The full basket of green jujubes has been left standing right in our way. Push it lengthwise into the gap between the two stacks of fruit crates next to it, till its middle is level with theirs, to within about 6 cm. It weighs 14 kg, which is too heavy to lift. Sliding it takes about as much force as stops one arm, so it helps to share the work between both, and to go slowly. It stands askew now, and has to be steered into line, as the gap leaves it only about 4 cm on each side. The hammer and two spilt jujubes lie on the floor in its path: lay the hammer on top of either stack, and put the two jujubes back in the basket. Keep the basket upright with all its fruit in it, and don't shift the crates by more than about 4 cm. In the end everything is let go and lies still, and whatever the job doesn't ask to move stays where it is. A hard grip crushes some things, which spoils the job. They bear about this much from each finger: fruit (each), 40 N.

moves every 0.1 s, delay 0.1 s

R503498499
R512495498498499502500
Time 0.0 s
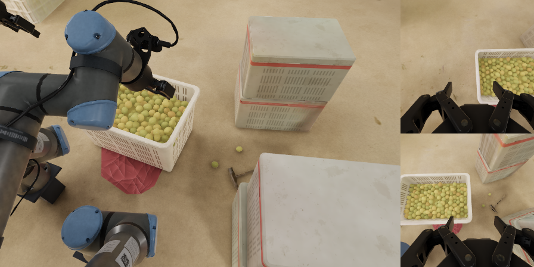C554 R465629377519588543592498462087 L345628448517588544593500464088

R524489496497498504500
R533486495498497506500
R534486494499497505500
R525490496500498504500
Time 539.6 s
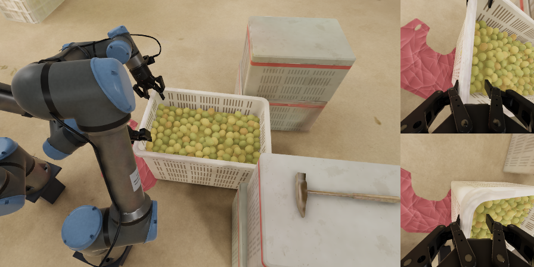C554 R450701435538588473592460500057 L443700380537586535592460500057

R500500500500500500500 L500500500
R497501503 L496499503
R499497500 L498500502
R497499501 L497500502
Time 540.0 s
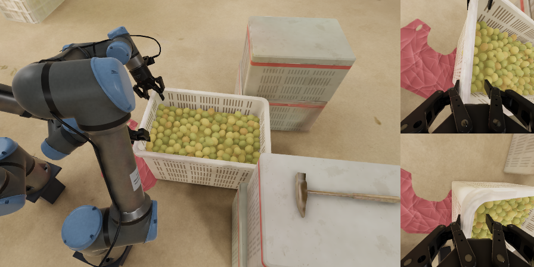C554 R450702435538588473592460500056 L442700381537586535592460500056

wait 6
R501500500 L501501500
R502500499499500499500 L502502499499500499500
R503500499 L502503499
R504500499 L502504500
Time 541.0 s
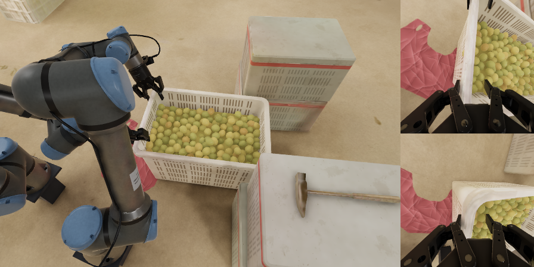C554 R449702435539588473592460500056 L442700381538586534592460500056

R503500499 L501505500
R503500499 L501504500
R503500499 L501502499
R504499499 L502500499
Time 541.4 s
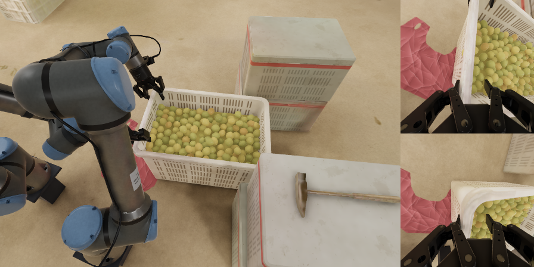C554 R450702435539588473591459500056 L442701381538586534591460500056

R505499499 L502498499
R505499498 L502498500
R506498498 L502498500
R507498498 L503497500
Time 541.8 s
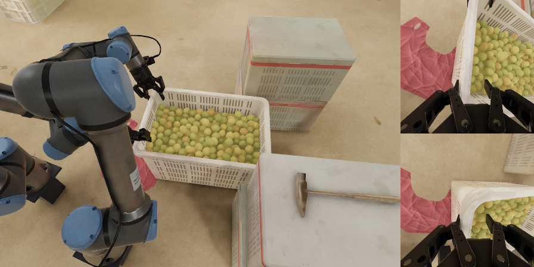C554 R450702435539588473592460500056 L443701381538586534592460500056

R508497498 L503497500
R508497498 L503497499
R508496498 L503496499
R508496498 L504496499
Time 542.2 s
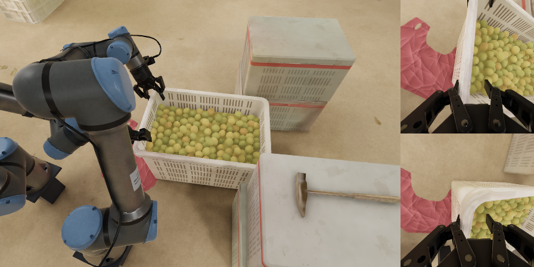C554 R450702435538588473592460500057 L443701381537587534592461500057

R508495498 L504495499
R509495498 L504495499
R509495498 L504494500
R509494498 L504494500
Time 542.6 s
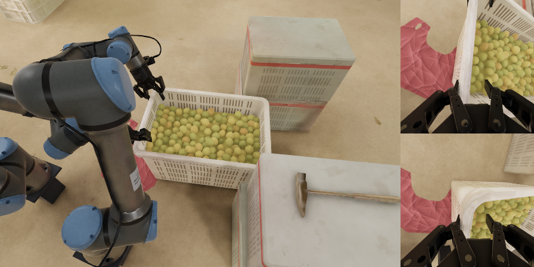C554 R450702435538588473592460500057 L443701381537587534592461501057

R510494498 L505494500
R510494499 L505493500
R509494498 L505493500
R509494498 L505493500
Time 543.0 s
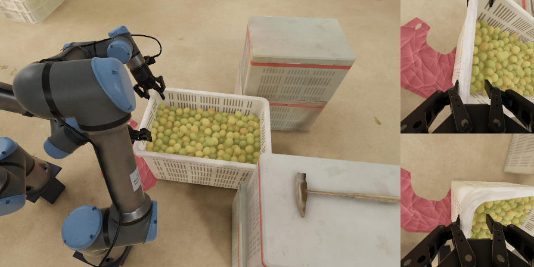C554 R450701435538588472592460500057 L443701381537587534592461500057

R509494498 L505494500
R509495498 L505494499
R509495498 L505495499
R509495498 L505495499
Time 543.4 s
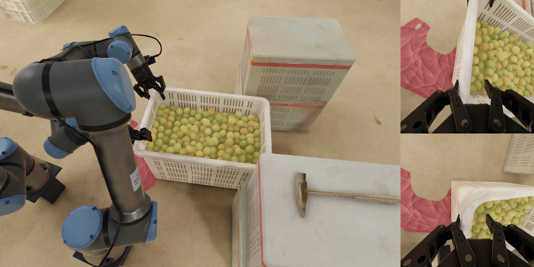C554 R450701435538588472592460500057 L444700381536587534592461501057

R509496498 L505495499
R509496498 L505495499
R509496498 L505495499
R509496498 L505496499
R510496498 L505496499
R510496498 L505496499
R509496498 L505496499
R510496498 L505496499
R510495498 L505495499
R510495498 L505495499
R510495498 L505495499
R510495498 L506495499
R510496498 L505496499
R510496498 L505496499
R510496498 L505496499
R510496498 L505496499
R510495498 L506495499
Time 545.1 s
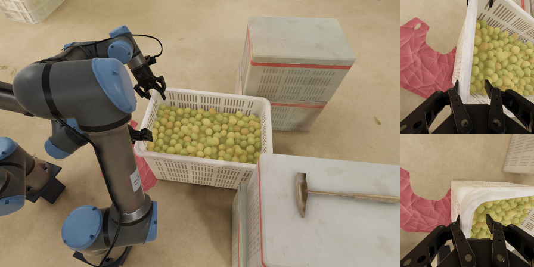C554 R451701434538588472592460500057 L444700380536587534592461501057

R511495498 L506495499
R510495498 L506495499
R500500500500500500500 L500500500500500500500
R500500500 L500500500
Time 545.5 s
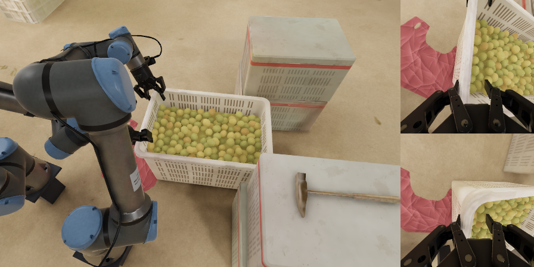C554 R451702434538588472592460500056 L444701380536587533592461501056

R498500500 L498498502
L496500501
L496500501
hold
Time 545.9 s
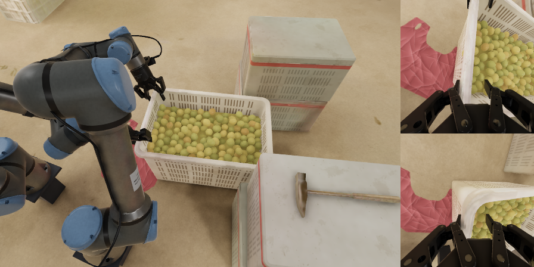C554 R450702434538588472592460500056 L443701380537587534592461500056

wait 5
R501500499 L500501500
R502500499501500499500 L501503500500501498500
R503499498 L501504499
R503499498 L501504499
R503499499 L502501499
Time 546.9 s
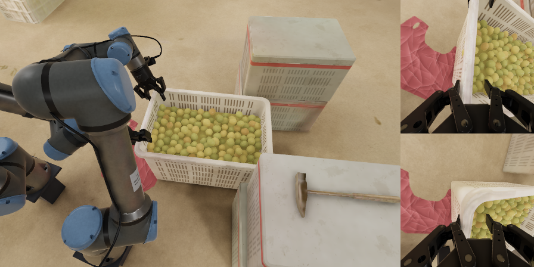C554 R451702434539588473591459500056 L443701380538586533591459500056

R504499499 L503500499
R505499499 L503498500
R506498499 L503498500
R507498499 L503497500
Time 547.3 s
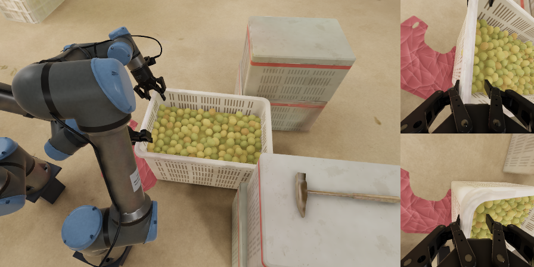C554 R451702434539588473592460500056 L444701380538586533591460500056

R507498498 L504496500
R508497498 L503497499
R508497498 L503497499
R508496498 L503497499
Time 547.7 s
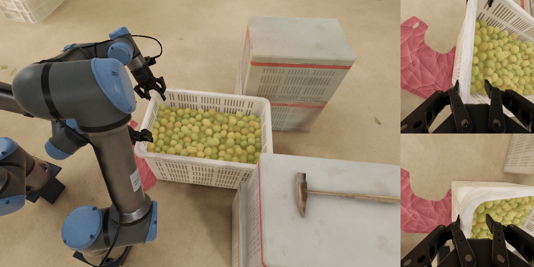C554 R451702434538588473592460500056 L445701380538586533592460500056

R508496498 L503496500
R509495498 L504496500
R509495498 L504495500
R509494498 L504495500
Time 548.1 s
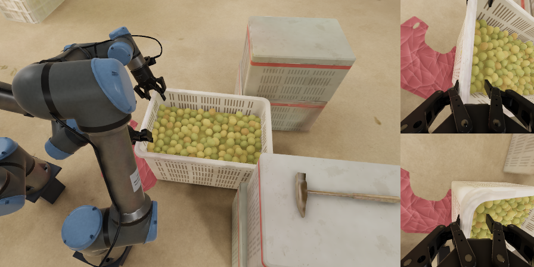C554 R451702434538588473592460500056 L445701380537587533592460500057

R510494498 L504495500
R510494498 L505494500
R509494498 L504495500
R510493498 L505494499
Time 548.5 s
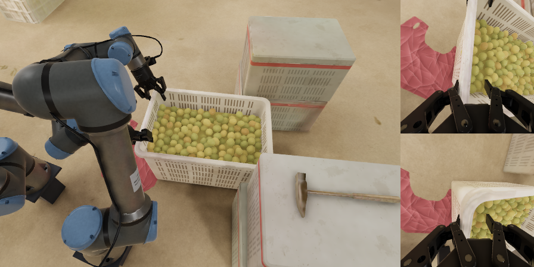C554 R451702434538588473592460500056 L445701380537587533592461500057

R510493498 L505494499
R510493498 L505494499
R511493498 L506494500
R510494498 L505495500
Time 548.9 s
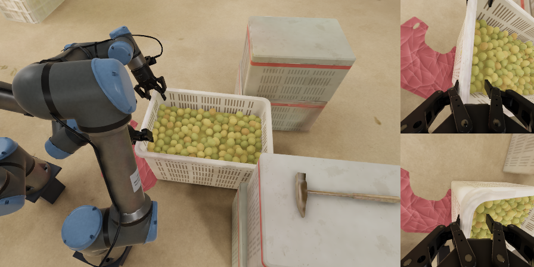C554 R452701434538588473592460500057 L445700380537587533592461500057

R510494498 L505495499
R510495498 L505496499
R510495498 L505496499
R510494498 L506495499
R511494498 L506496499
R511494497 L506495499
R511494498 L506495499
R509495498 L505497499
R510495498 L505496499
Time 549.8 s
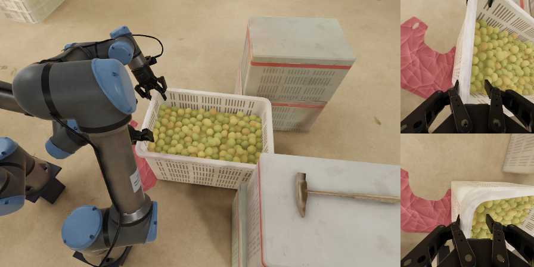C554 R452701434538588473592460500056 L445700380537587533592461500057

R510495498 L505496499
R510495498 L505496499
R510495498 L506496499
R500500500500500500500 L500500500500500500500
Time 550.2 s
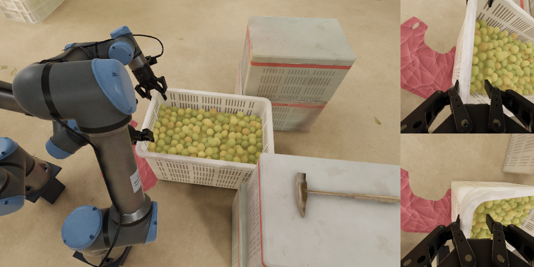C554 R452701434538588473592461500057 L446700380537587533592461500057

R500500500 L500500500500500500500
R496503502 L499498502
R494501503 L496501501
R495501503 L497500501
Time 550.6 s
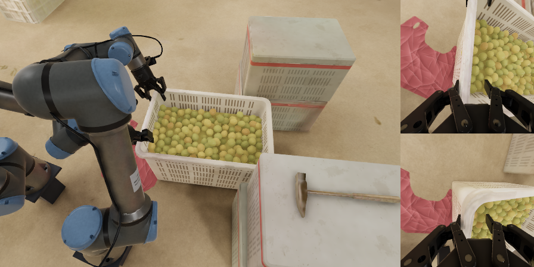C554 R451702434538589473592460500056 L445701380536587533592461500056

R497502502
hold
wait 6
R501499499499500499500 L501501500500500499500
R502499498499501498500 L501502500500500498500
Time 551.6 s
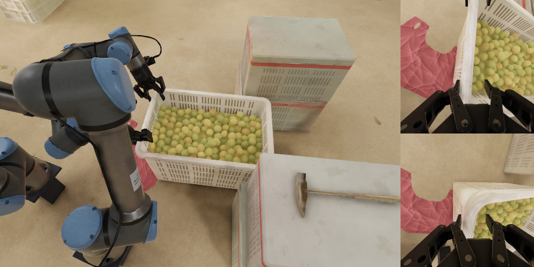C554 R450702435538588473592460500056 L444701380537587533592461500056

R504499497 L500503499
R503500497 L500503499
R504500496 L500502499
R504499496 L500502499
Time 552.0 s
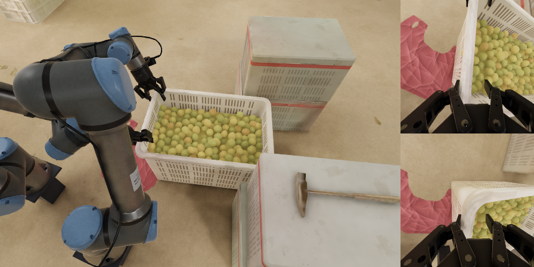C554 R451702434539588472591459500056 L445701380538586533591460500056

R504498497 L501500500
R503498499 L502499500
R504497499 L502498500
R505497499 L502498500
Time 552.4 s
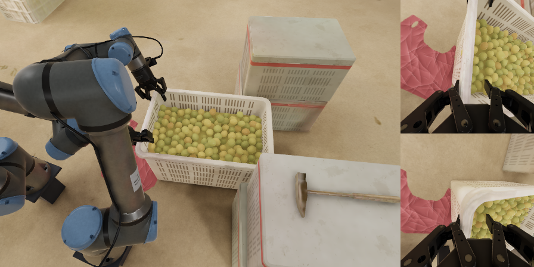C554 R452702433539588472591459500056 L445701380538586533592460500056

R505497499 L503498500
R506496499 L503497500
R506496499 L503497500
R507495499 L503496500
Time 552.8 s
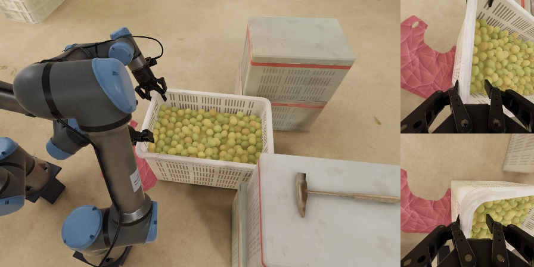C554 R452702433539588472591460500056 L446701380537587533592461500057

R507495499 L503496500
R507494499 L504495499
R507494499 L504495499
R508493499 L504494499
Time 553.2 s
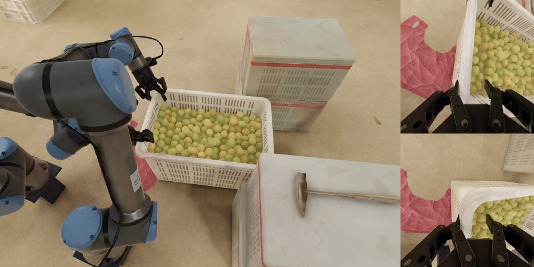C554 R452702433539588472591460500056 L446701380537587533592461500057

R508493499 L504494500
R508493499 L504494500
R508493499 L505494500
R508493499 L505494500
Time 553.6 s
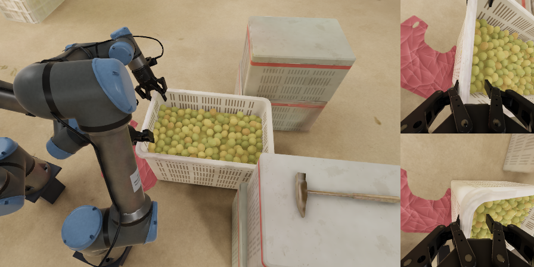C554 R452702433539588472592460500057 L446701380537587533592461500057

R508493499 L505494500
R508492499 L505493500
R508493499 L505494500
R508493499 L505494500
R508494499 L505495500
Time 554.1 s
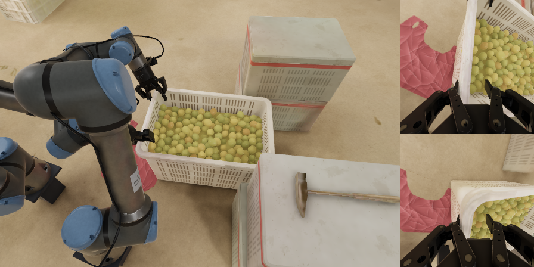C554 R453701433539588472592460500057 L446700380536587533592461500057

R508494498 L505495499
R508494498 L505495499
R508494498 L505495499
R508494499 L505495499
R508495499 L505496499
R508495499 L505496499
R508495499 L505496499
R508494498 L505496499
R509495498 L505496499
R509495498 L506496499
R509494498 L506495499
R500500500500500500500 L500500500500500500500
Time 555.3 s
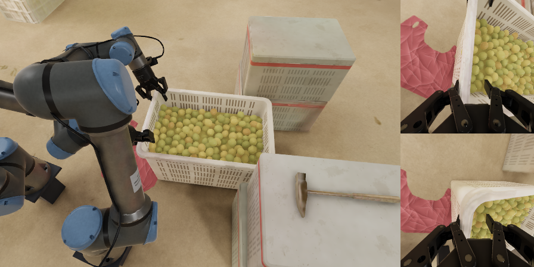C554 R453702433538588472592460500057 L446700379536587533592461500056

R500500500 L500500500
L496499503
R498502501 L497499503
L496500502
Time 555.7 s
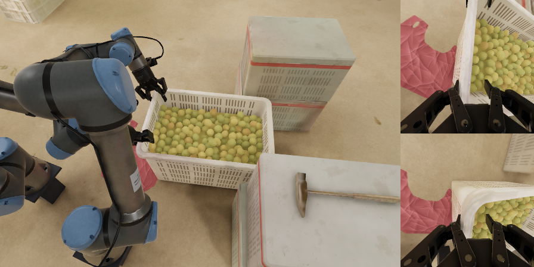C554 R452703434538588472592460499056 L445701379536587533592461500056

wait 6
R500499500 L501501500
R501498499500499499500 L502502500500500498500
R502497499 L502503500
R502495499 L501504499
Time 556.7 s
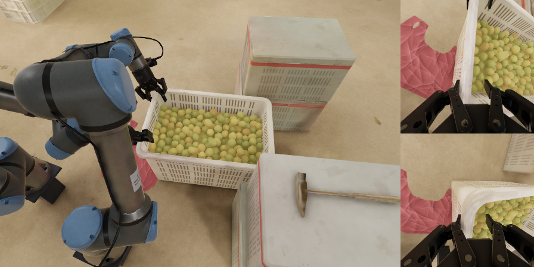C554 R452703433539588472591459500056 L445701380538587533592460500056

R503496500 L501502500
R503496500 L502500500
R504497500 L503498500
R505496500 L503497499
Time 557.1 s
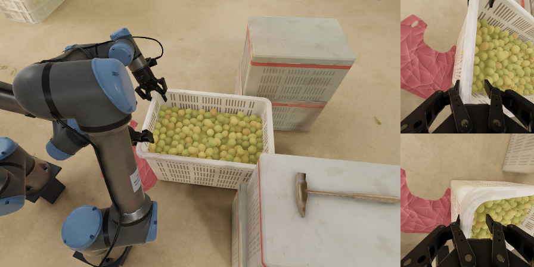C554 R453702433539588472591459501056 L446701380538586533591460500056

R506496500 L503498499
R506496500 L503498499
R507495500 L503497500
R507495500 L503497500
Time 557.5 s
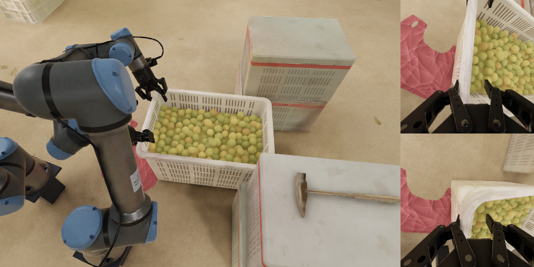C554 R453702433539588472591460501056 L446701379537587533592460500057

R507494500 L504496500
R507494500 L504496500
R508493500 L504495500
R508493500 L504495500
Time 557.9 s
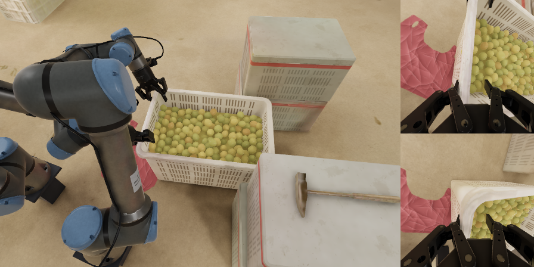C554 R453702433539588472592460501056 L446701380537587533592461501057

R508493500 L504495500
R508492500 L505494500
R509492500 L505494500
R509492500 L505493500
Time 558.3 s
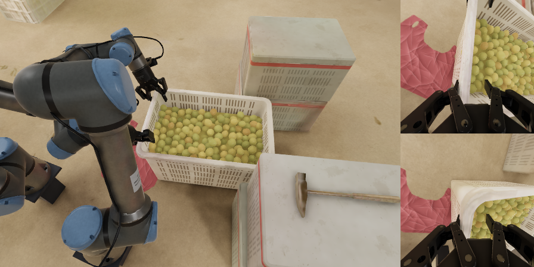C554 R453702433539588472592460501056 L446701380537587533592461501057

R509491500 L505493500
R508492500 L505494499
R508492499 L505494499
R508493499 L505495499
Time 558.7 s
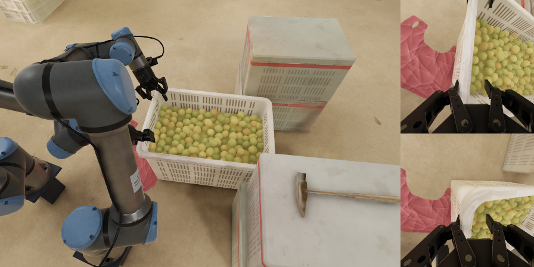C554 R453702433539588472592460501056 L447700380537587533592461501057

R508493499 L505495499
R508494500 L505496499
R508494499 L505496499
R508494499 L505496499
R508494499 L505496499
R508494499 L505496499
R509494499 L506496499
R509494499 L506496499
R509494499 L506496499
R509494499 L506496498
R510494499 L506496498
R510494499 L506496498
R510494499 L507496499
R500500500500500500500 L500500500500500500500
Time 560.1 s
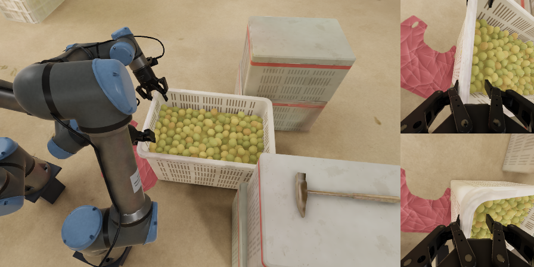C554 R453702433539588472592460501056 L446700379537587533592461501057

R500500500 L500500500
L496500500
R499501501
hold
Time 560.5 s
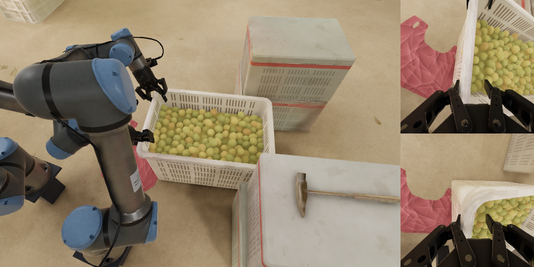C554 R453703433539588472592460500056 L446700379537587533592461501056

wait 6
R500499500 L500502500500500499500
R501498501 L500503500500501498500
R502497501 L500504500
R502497502 L500504500
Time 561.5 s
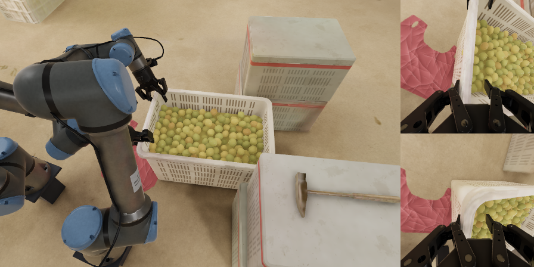C554 R453702433539588472592460501056 L446701379538586533591460500056

R502498501 L501502500
R503497500 L502500500
R504497500 L503498500
R505497500 L503498500
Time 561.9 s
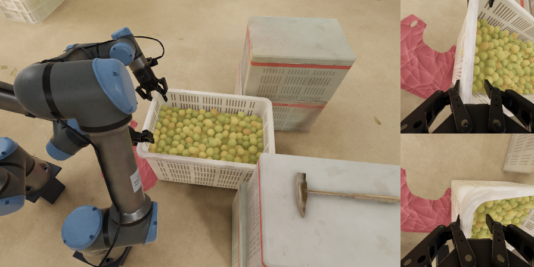C554 R453702433539588472592460501056 L446701379538586533591459500056

R506496500 L503498500
R507496500 L503498500
R507496500 L503498499
R507495500 L503498499
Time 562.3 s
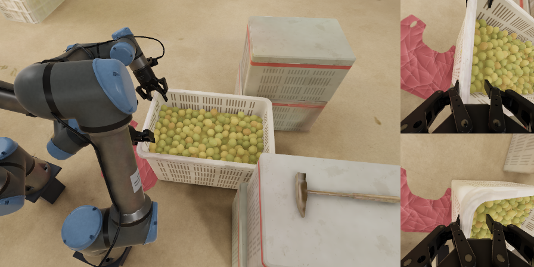C554 R453702433538588472592461501056 L447701380538586533592460500056

R508495500 L503497499
R508494500 L503497499
R508494500 L504496499
R509493500 L504496499
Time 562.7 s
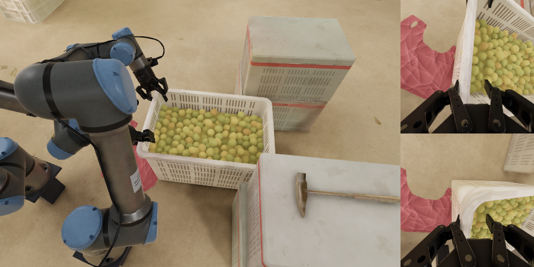C554 R453702433538588472592461501057 L447701380537587533592460500057

R509493500 L504496499
R509492500 L504495499
R508493499 L504496499
R509493499 L504495499
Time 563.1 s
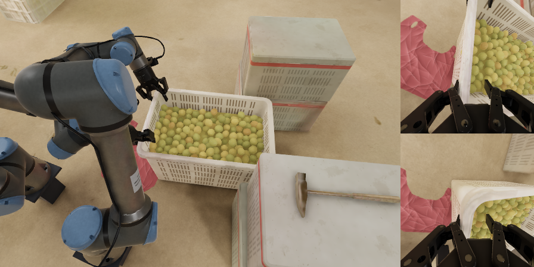C554 R453702433538588472592461501056 L447701380537587533592460500057

R509491499 L505494499
R500500500500500500500 L500500500500500500500
R500500500 L500500500
R497503501 L498502500
